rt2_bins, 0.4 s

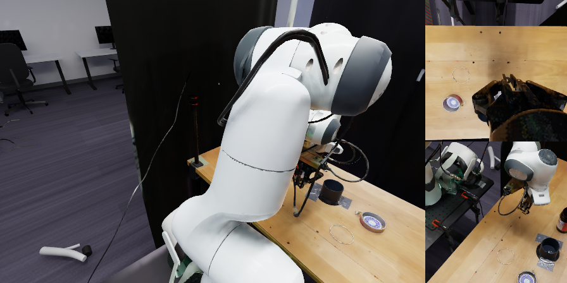R 494 174 123, -14 0 -99, -7 100 1, 19. Camera -148 -168 722, 47 71 -53, 83 -55 0

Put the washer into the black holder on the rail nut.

0 164 117 131 129 119 127 255
